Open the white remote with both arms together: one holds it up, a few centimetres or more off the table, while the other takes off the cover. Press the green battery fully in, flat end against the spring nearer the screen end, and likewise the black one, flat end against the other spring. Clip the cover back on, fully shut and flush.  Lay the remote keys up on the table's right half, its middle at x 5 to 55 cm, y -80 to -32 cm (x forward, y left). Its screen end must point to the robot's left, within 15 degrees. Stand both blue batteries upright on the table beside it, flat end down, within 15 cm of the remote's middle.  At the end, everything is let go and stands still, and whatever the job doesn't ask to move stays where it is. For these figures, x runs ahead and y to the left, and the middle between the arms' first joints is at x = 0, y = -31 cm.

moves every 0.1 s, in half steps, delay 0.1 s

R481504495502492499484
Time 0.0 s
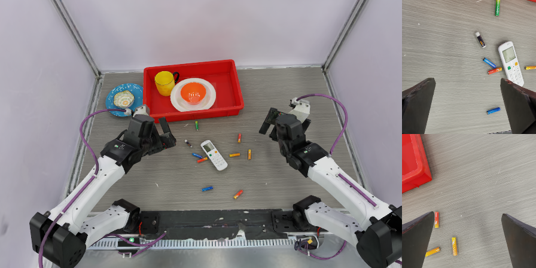C560 R562697369512545588595521476088 L458701354516570569592464515088

R462510489505484495484
R438524485508472494489
R427528488515468491500
R433518496518472494500
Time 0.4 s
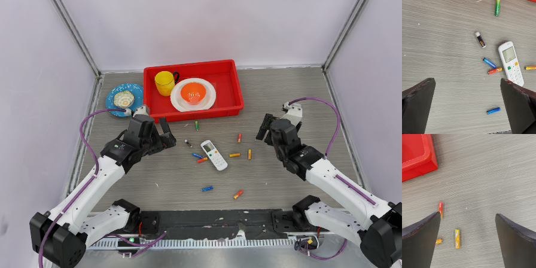C560 R555702366504546589597519486072 L458701354516570569592464515088

R428512501520472495500
R425510504522472495500
R427512505522472495500
R426514500522472495500
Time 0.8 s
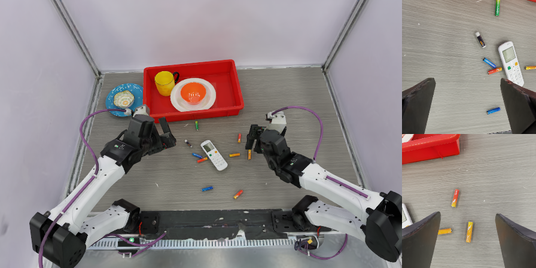C560 R544708363490543590599515504072 L458701354516570569592464515088

R421508501525472498500
R421504501525472500500
R418504498525472500500
R417502496524472502500
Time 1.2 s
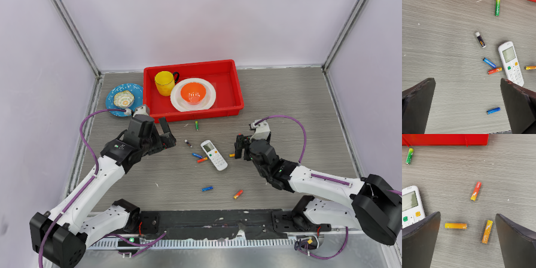C560 R532715361477539589597510521072 L458701354516570569592464515088

R415500494526470504500
R416504492526470504500
R417504492525470506500
R417498492523472508500
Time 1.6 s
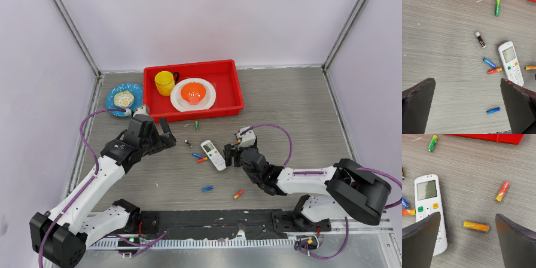C560 R521722358465535587593505536072 L458701354516570569592464515088

R437486497520478509500
R447482499520482511500
R454484501518486511500
R457494498515486508500
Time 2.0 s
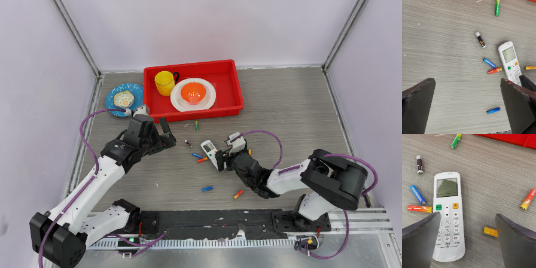C560 R513725357455530584589503546072 L458701354516570569592464515088

R464498495513486505500
R469490499513488507500
R471486499513490507500
R474488498511492507500
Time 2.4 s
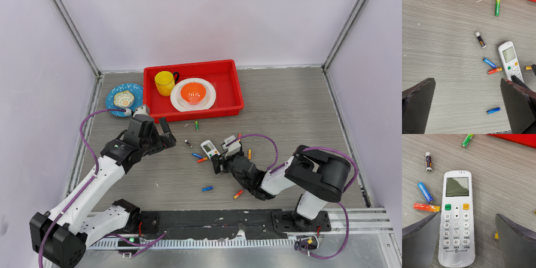C560 R509728356451528583586502550072 L458701354516570569592464515088

R474490498509492504500
R476492498509492504500
R477488501509492506500
R479484501509494506500
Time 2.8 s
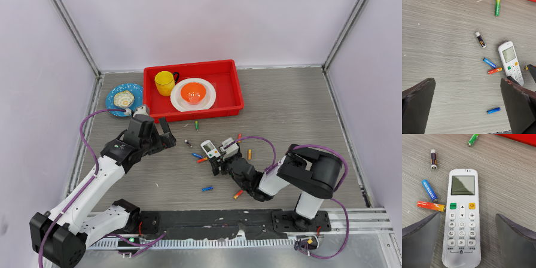C560 R507730355449528581585501553072 L458701354516570569592464515088

R481478502508496508500
R485478503508496508500
R487480503507498506500
R489482503507498506500
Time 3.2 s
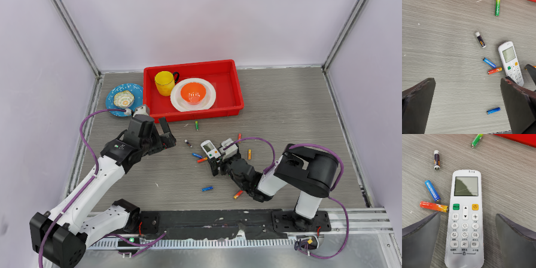C560 R506730355448526581584501554072 L458701354516570569592464515088

R489484503505498503500
R489484503505498503500
R491488502
R493490502
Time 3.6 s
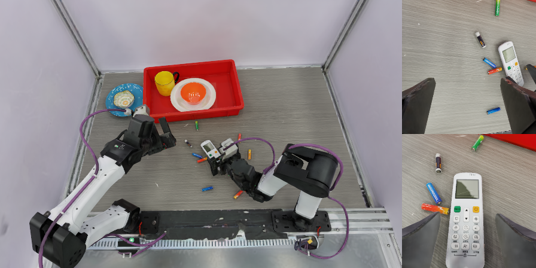C560 R505729355447524581584500555072 L458701354516570569592464515088

R493492502
R495496503
R498498501
hold
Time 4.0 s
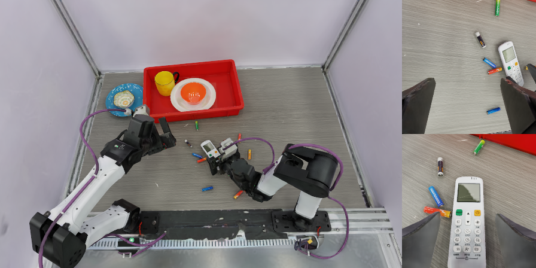C560 R504727356446523581584501555072 L458701354516570569592464515088

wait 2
R500502500495500497500
R500502500489500493500
R500504500481500487500
R502500500475500484500
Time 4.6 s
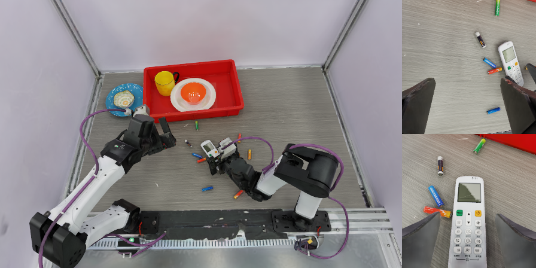C560 R504728356447525581583500555072 L458701354516570569592464515088

R506502499469500482500
R513514497463502476500
R522526493458504471500
R525530490454504468500
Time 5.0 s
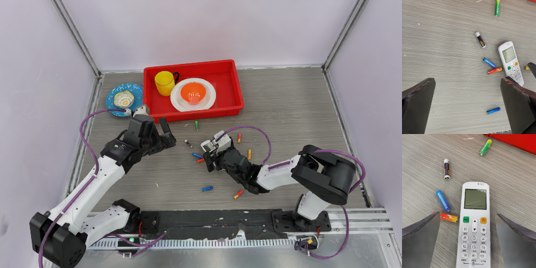C560 R501724357447536577582501557072 L458701354516570569592464515088

R526528486452506470500
R528526486450508469500
R530524485461508476500
R530524485471506483500
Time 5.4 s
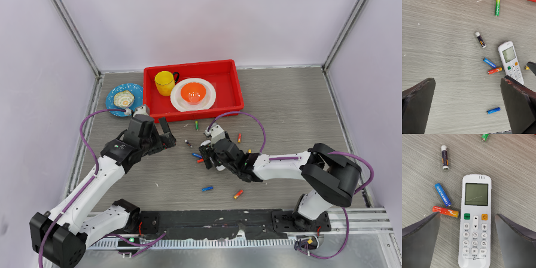C560 R500725357453555569583501556072 L458701354516570569592464515088

R533530483481506487500
R528524486486506490500
R522512495491506494500
R517506498495506497500
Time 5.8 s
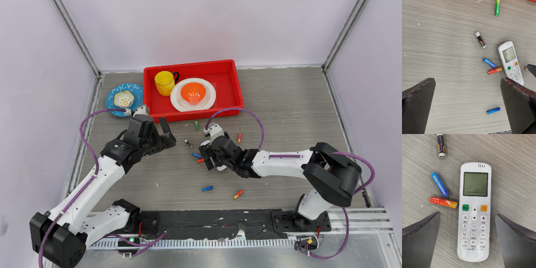C560 R502727355456563564583501556072 L458701354516570569592464515088

R512502501496504499500
R508498502
R503494503
R500494502
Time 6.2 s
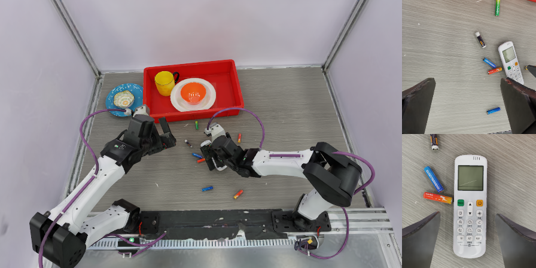C560 R504729355459565564584501554072 L458701354516570569592464515088

R498492500
R498492500
R498494500
hold
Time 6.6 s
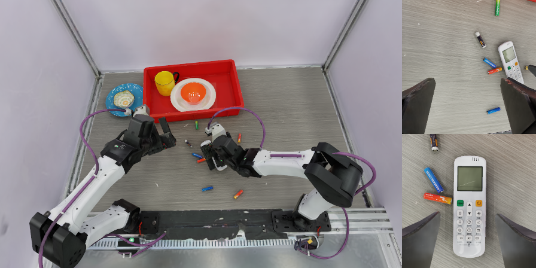C560 R504728355459565564584501554072 L458701354516570569592464515088

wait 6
R504518501
R508534502500502500500
R506542499
R506550499
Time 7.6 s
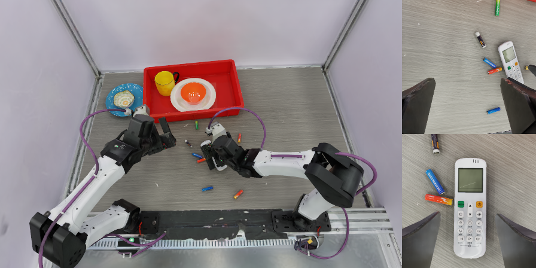C560 R504729355458564564584502554072 L458701354516570569592464515088

R504548501
R501544502
R502542500
R502544500
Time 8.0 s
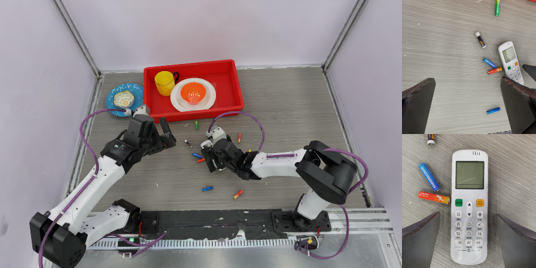C560 R504733355458564564584502554072 L458701354516570569592464515088

R502534499
R504526501
R504516501
R504516501
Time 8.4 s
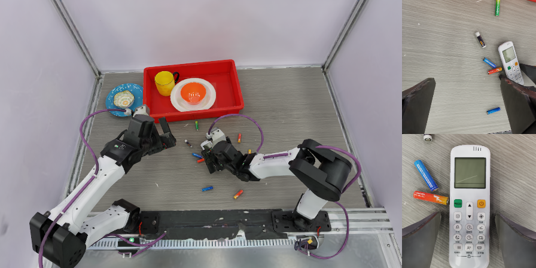C560 R504736355458564564584502554072 L458701354516570569592464515088

R506516499499502498470
R506516499499502496470
R507516498497502495479
R507514498
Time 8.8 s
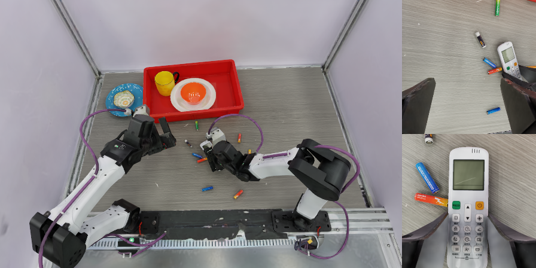C560 R504736356457563565584502554047 L458701354516570569592464515088

R508512508509498504500
R506512518520494511500
R505510528531490518506
R506508534535486519500
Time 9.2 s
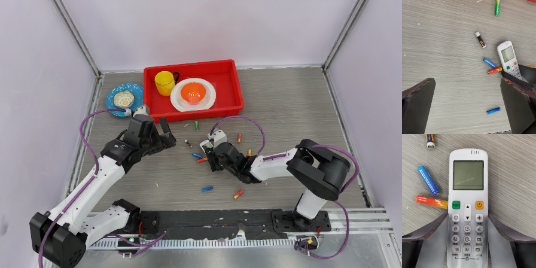C560 R503736357453557568584504554047 L458701354516570569592464515088

R508510527526488511500
R507510522523488508500
R508512518521488505500
R508512518523488506500
